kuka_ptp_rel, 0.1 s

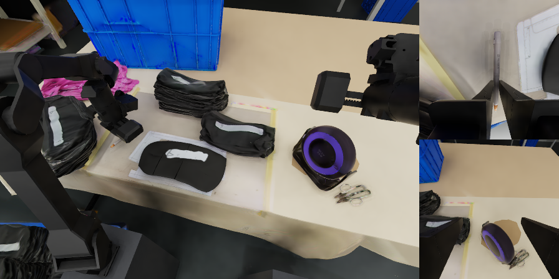R joints 0 70 72 -43 0 -1, 354 -231 276, 76 -1 -65, 0 -100 1, 86. L joints 18 110 75 -59 0 41, 317 330 33, -5 -1 -100, -39 -92 3, 6. Camera 11 -30 543, 57 14 -81, 23 -97 -1

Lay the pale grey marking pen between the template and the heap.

R: GRIP(86.0)
L: PTP_REL {A1 -0.01, A2 0.14, A3 -0.25, A4 0.38, A5 0.03, A6 -0.01}
L: GRIP(0.0)
